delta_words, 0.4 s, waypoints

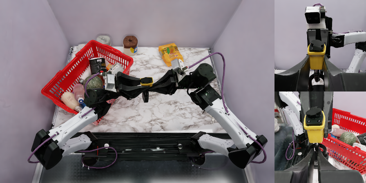R 70 564 323, -99 -7 -9, -9 -2 100, 7. L 42 529 318, 84 -54 7, 11 4 -99, 24. Camera 973, 2 88 47, 100 -2 0

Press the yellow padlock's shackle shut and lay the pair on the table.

R right 4 up 29 near 7 tipaway 5 cw 3 tipleft 4 close 7 L right 10 down 27 away 8 tipnear 4 cw 1 tipleft 5 close 24
